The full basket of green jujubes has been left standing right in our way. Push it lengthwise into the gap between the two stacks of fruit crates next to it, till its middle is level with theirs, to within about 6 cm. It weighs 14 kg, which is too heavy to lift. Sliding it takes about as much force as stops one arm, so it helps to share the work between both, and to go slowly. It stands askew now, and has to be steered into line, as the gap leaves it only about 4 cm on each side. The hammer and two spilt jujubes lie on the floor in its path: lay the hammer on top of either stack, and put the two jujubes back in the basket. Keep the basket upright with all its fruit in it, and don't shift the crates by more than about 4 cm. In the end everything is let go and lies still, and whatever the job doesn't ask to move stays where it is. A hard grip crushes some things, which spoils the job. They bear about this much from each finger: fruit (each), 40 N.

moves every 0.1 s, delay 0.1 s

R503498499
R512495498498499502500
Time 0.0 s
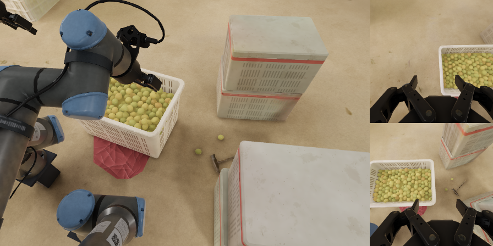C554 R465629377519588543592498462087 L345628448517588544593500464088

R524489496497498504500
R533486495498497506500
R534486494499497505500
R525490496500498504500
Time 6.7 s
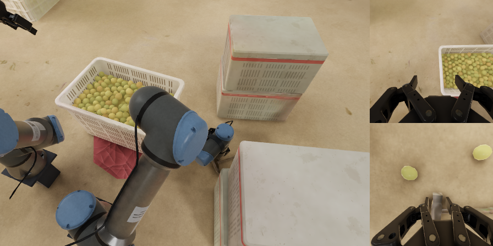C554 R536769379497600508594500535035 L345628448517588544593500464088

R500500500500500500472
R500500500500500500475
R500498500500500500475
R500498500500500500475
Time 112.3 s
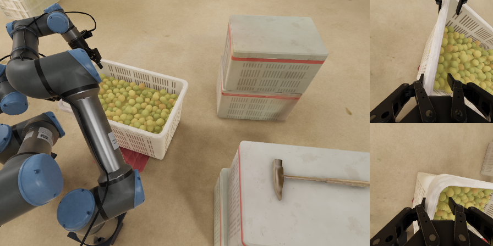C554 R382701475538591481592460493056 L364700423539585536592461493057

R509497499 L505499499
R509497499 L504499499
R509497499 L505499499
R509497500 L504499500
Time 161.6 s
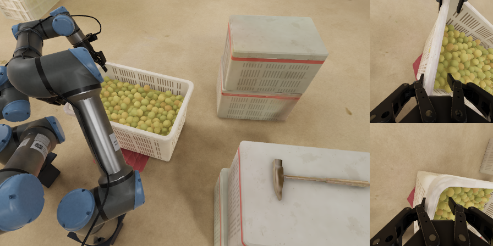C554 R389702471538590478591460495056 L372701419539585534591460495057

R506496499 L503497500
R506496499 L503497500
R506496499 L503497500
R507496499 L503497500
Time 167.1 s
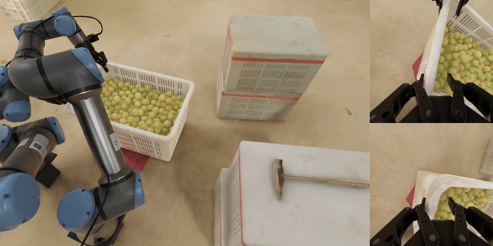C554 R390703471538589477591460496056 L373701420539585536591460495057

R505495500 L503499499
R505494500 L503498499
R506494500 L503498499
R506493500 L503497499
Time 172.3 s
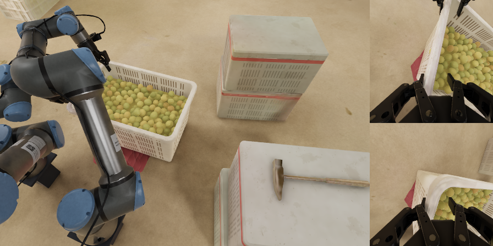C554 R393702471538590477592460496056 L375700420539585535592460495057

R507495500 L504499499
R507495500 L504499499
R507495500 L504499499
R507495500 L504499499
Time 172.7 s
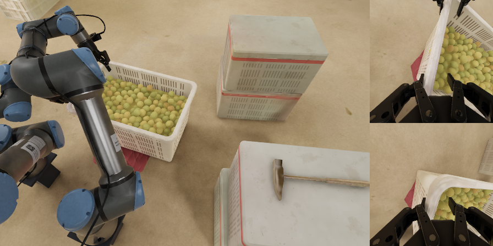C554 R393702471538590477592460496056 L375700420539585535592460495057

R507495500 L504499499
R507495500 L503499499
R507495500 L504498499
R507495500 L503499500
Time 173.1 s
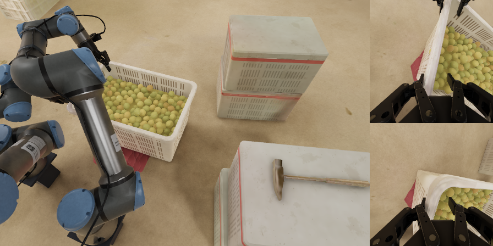C554 R393702471538590477592460496056 L375700420539585535592460495057

R507494500 L504498500
R507495501 L503499500
R508494500 L504498500
R508494500 L504498500
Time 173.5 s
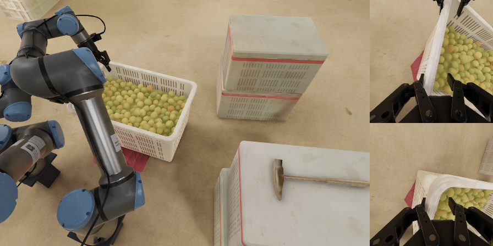C554 R393702471538590477592460496056 L375700420539585535592460496057

R508494500 L504498500
R508494500 L504498499
R508494500 L505498499
R509494500 L505498500
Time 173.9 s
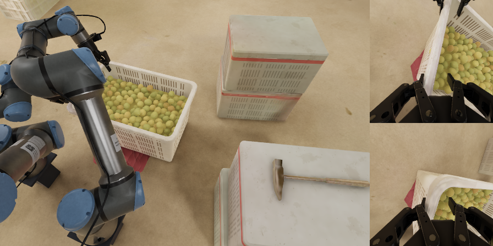C554 R393702471538590477592460496056 L375700420539585535592460496057

R509494500 L505498500
R508495500 L504499500
R508495500 L505499499
R508495500 L504499499
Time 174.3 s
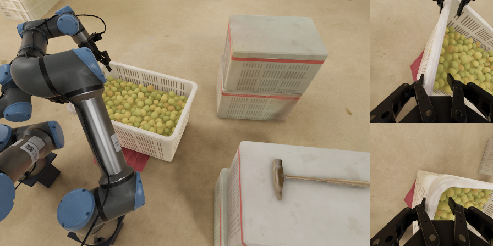C554 R394702471538590477592460496056 L376700420539585535592460496057

R509494500 L505498499
R500500500 L500500500500500500500
R500500500 L500500500
R495499501 L497502501
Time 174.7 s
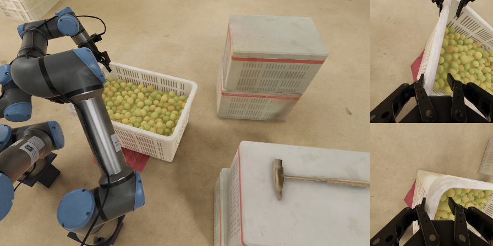C554 R393703471538589476591460496056 L376700420538585535592460496057

R497496501 L495500498
R496497500 L494500500
L496500500
hold
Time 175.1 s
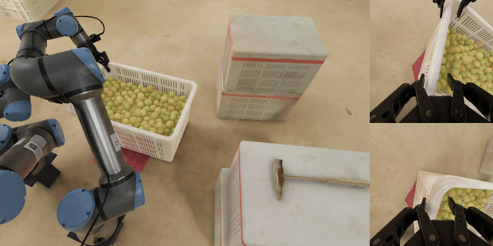C554 R392703471539589477591459495056 L374700421539585535592460496056

hold
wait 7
R501500500499500500500 L502500500
R501499500 L503501499500500498500
R502498501 L503502498
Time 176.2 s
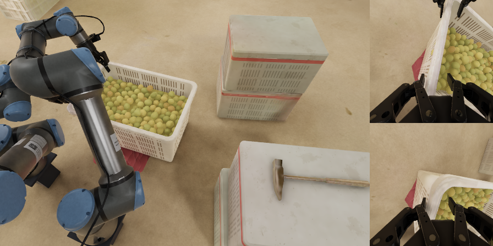C554 R392703471538589477591459495056 L374701420539585535592460495056

R503500501 L502502498
R503500501 L503502498
R502500500 L503502499
R503500500 L503501499
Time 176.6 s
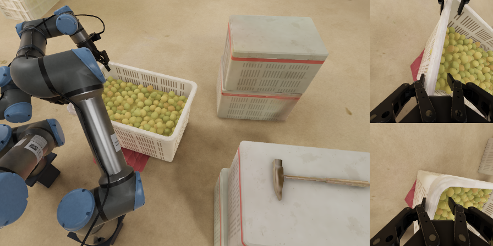C554 R393702471538589477591460495056 L375701420540584536591459495056

R503500500 L502500499
R504499500 L502499499
R505499500 L502499500
R506498500 L502499500
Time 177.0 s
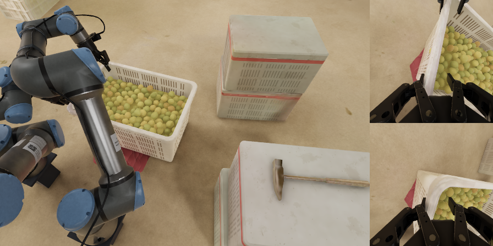C554 R393702471538589477591460496056 L376701420540584535591459496056

R507498499 L502499500
R507497499 L503498500
R507497499 L503498500
R508496499 L503497500
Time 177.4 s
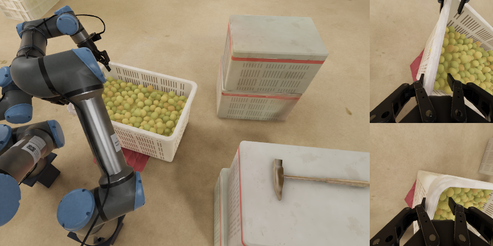C554 R393702471538590477592460496056 L376701420539585536591459496057

R508496499 L503496500
R508495499 L504496499
R509495499 L504496500
R509495499 L504496500
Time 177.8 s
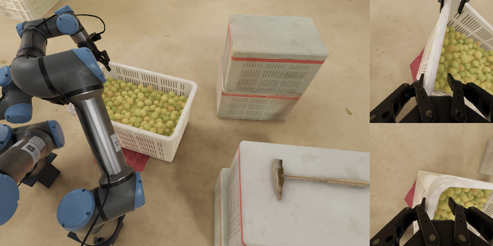C554 R393702471538590477592460496056 L376701419539585535591459496057

R509495500 L504496500
R509495499 L504495500
R509494500 L504495500
R509495500 L504496500
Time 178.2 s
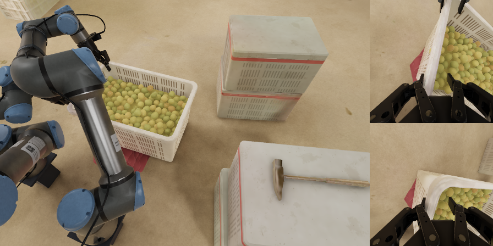C554 R393701471538590477592460496056 L376701419539585535591459496057

R509496500 L503497501
R509496500 L503497501
R509496500 L504497501
R509496500 L504497500
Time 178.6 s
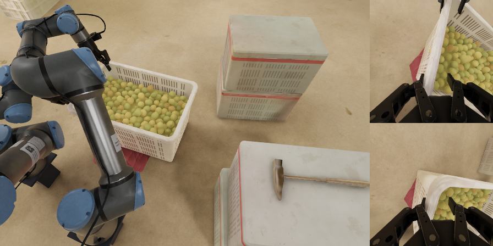C554 R394701471538590477592460496056 L377700419539585535591459496057

R509497500 L504497500
R509497499 L504498500
R509497500 L504498500
R509497500 L504498500
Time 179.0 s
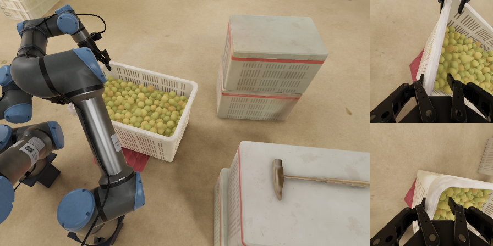C554 R394701471538590477592460496057 L377700420539585535591459496057

R509497499 L504498500
R509497499 L504498500
R509497499 L504498500
R509497499 L504498500
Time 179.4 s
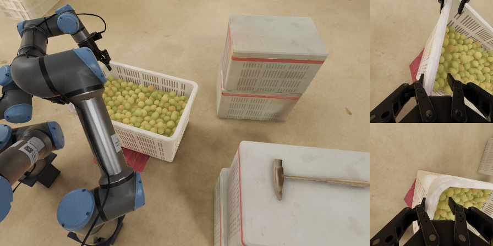C554 R394701471538590477592460496057 L377700420539585536591460496057

R509497499 L504498500
R510497499 L504498500
R510497499 L504498500
R510497499 L505498500
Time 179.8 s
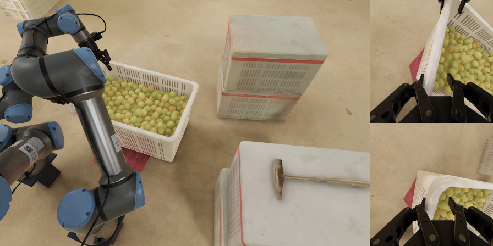C554 R394701471538590477592460496057 L377700420539585535591459496057

R510497499 L505497500
R510496499 L505497499
R500500500 L500500500500500500500
R500500500500500500500 L500500500
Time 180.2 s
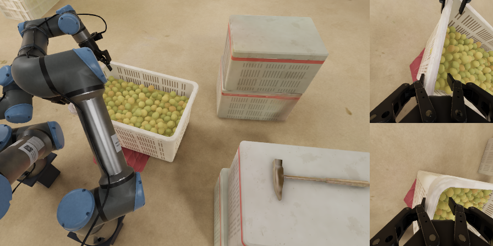C554 R394702472538590477592460496056 L377701420539585535591460496056

R498495499
R497497498 L500500501
R493497498
R493496497
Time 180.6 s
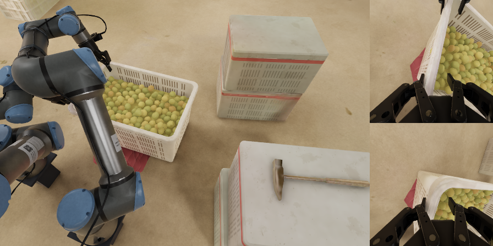C554 R394702472538590477592460495056 L377701420539585535591460496056

R496499499
hold
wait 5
R501500501499500499500
R503501501 L500501500
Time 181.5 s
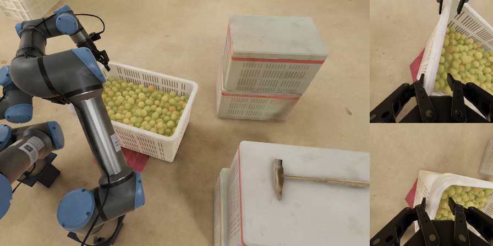C554 R392701471538590477592460495056 L377701420539585536591460496056

R504503501
R505504500 L499501500
R505504500 L499502499
R505504500 L499502499
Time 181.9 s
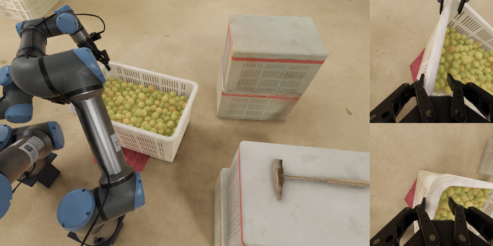C554 R393701472538589477591460496056 L376701420539585536591460496056

R505503500 L501501500
R505502500 L501499500
R505501500 L502499500
R506500499
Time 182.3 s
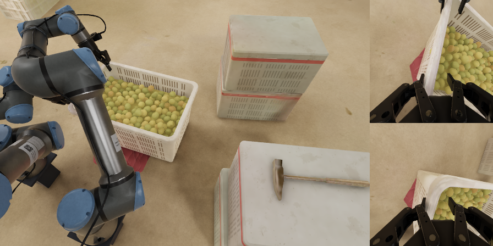C554 R394702472538589477591460496056 L377701420539585535591460496056

R507500499 L502499500
R508499499 L502499500
R508499499 L502498500
R508498499 L502497500
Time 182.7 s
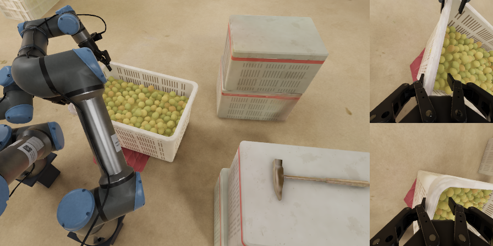C554 R394702472538590477592460496056 L377701420538585536592460496057

R508498499 L503497500
R509497499 L503497500
R509497499 L503496500
R509496499 L503496500
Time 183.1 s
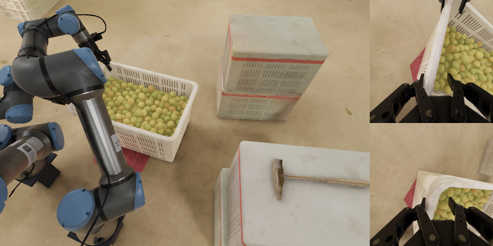C554 R394702472538590477592460496056 L377701420538585535592460497057

R510496499 L504495500
R510496499 L504495500
R510496499 L504495500
R510496499 L504495500
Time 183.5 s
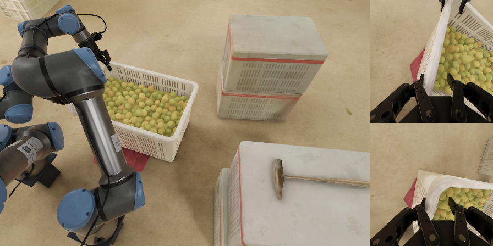C554 R394701471538590477592460496056 L377701420538585535592460497057

R510496499 L504496500
R510497499 L503497501
R510497499 L503497501
R510498499 L503497500
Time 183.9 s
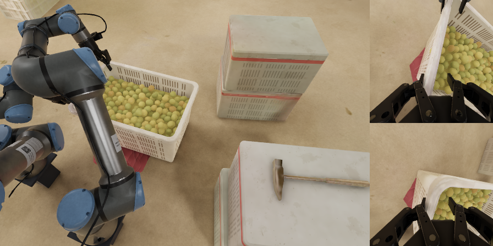C554 R395701471538590477592460496056 L377701420538585535592460497057

R510498499 L504497500
R510497499 L504497500
R510498499 L504497501
R510498499 L504497501
R500500500500500500500 L500500500500500500500
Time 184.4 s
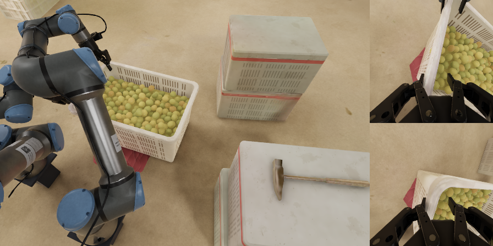C554 R395701472538590477592460496056 L377701419538586535592460497057

R500500500 L500500500
R499500500
R495500500
R496500500
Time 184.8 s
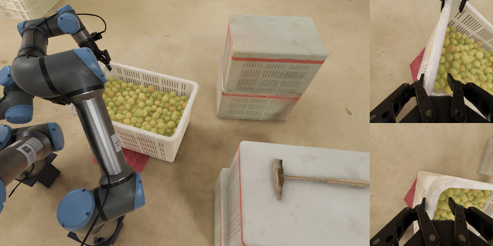C554 R394701472538590477592460496056 L377701419538586535592460497056

R497502500
R500503500
R501503500
R501503500
R501502500
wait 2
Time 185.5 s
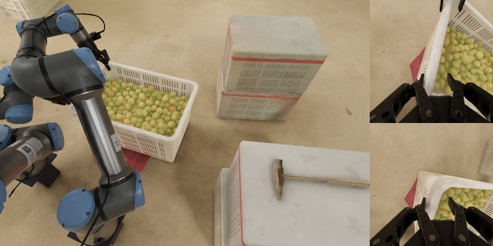C554 R393701472538590477592460496056 L377701419538586535592460497056

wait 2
R501501499
R502502498499501499500 L499500500500501499500
R502502497
R503501498
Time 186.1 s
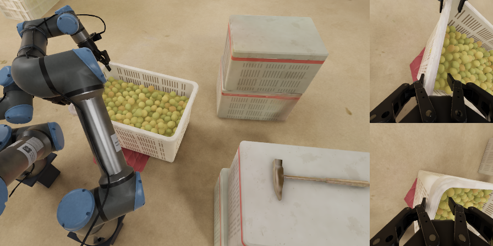C554 R393702471538589476591460496056 L377701419539585535592460496056

R503502498 L500500499
R503501498
R503499498
R503497499 L501500500
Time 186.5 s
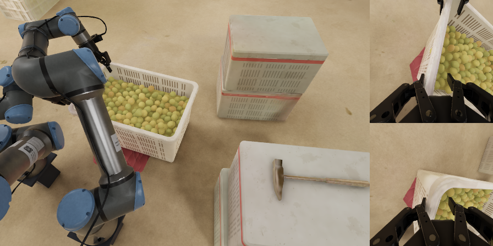C554 R394703471538589475591459496056 L377701419539585535591460496056

R503496500 L501499500
R503496500 L502499500
R504496500
R506495500 L502499500
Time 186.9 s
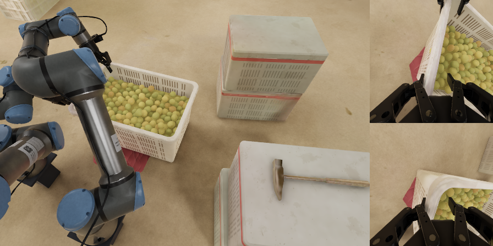C554 R395703470538589475591460496056 L377701419539585535591460496056

R506495500 L502498500
R506494500 L502497500
R506494500 L503497500
R506493499 L503497500
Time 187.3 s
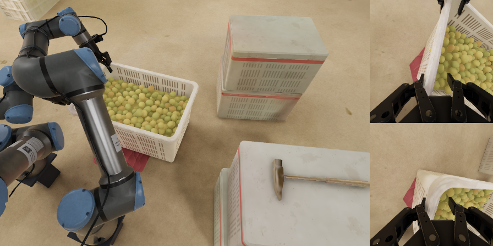C554 R395703470538589475592460496056 L377701419539585535592460496057

R507493499 L503496500
R507492499 L503496500
R507492499 L504495500
R508492500 L504495500
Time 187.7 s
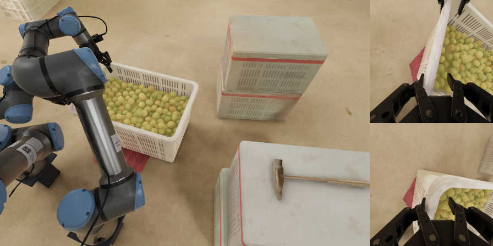C554 R395703470538589475592460496056 L377701419538586534592460497057

R507492500 L504496500
R507492500 L503496500
R507493500 L503496500
R508493500 L503497500
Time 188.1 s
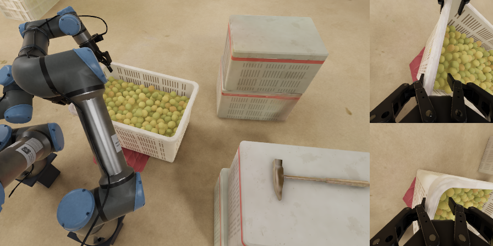C554 R395702470538589475592460496056 L378701419538586535592460496057

R508493500 L503497501
R508493500 L504497501
R508494500 L504497501
R508494500 L503498500
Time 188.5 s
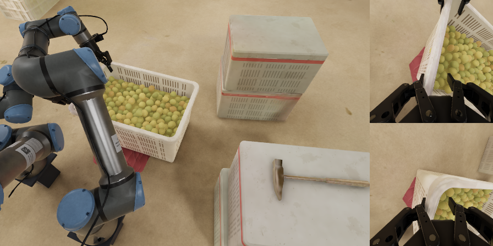C554 R396702470538589475592460496056 L378700419538586535592460496057

R508494500 L503498500
R508494500 L504497500
R508494500 L504498501
R508494500 L504498500
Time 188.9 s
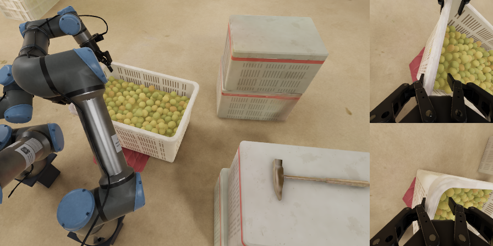C554 R396702470538589475592460496056 L378700419538586535592460496057

R508494500 L504498500
R508494499 L504498500
R508495499 L504498500
R508495499 L504498500
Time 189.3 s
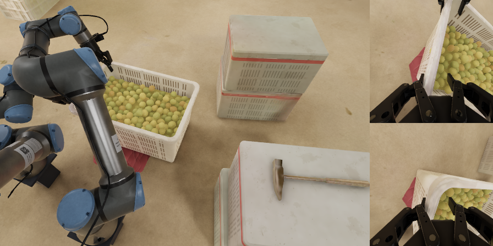C554 R396702470538589475592460496056 L378700419538586535592461496057

R508495499 L504498499
R508494499 L504498499
R509494499 L504498500
R509495499 L504498500
R509495499 L505498500
R509494499 L505498499
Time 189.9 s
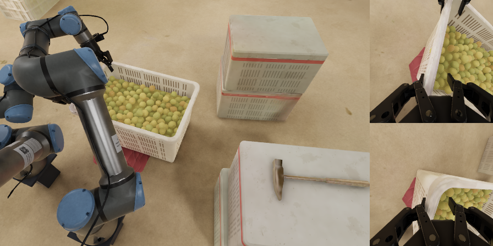C554 R396702471538589475592460496057 L379700419538586535592461496057

R509494499 L505498500
R509494499 L505498500
R508495499 L504498500
R508495499 L504498499
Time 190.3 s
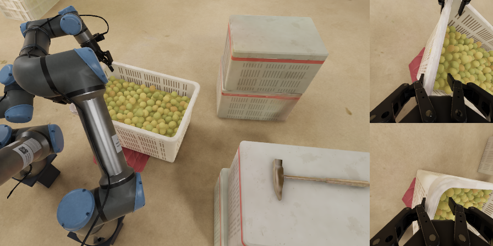C554 R397702471538589475592460496057 L379700419538586535592461496057

R508495499 L504498499
R509495499 L505498499
R509495499 L505498500
R509495499 L505498500
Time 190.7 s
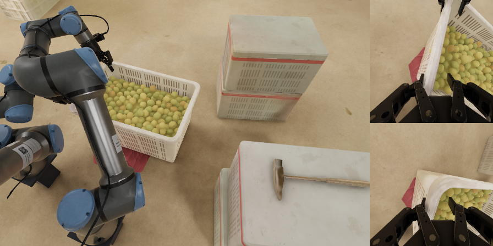C554 R397702471538589475592460496057 L379700419538586535592461496057

R509495499 L504498500
R508495499 L504498500
R500500500 L500500500500500500500
R500500500 L500500500
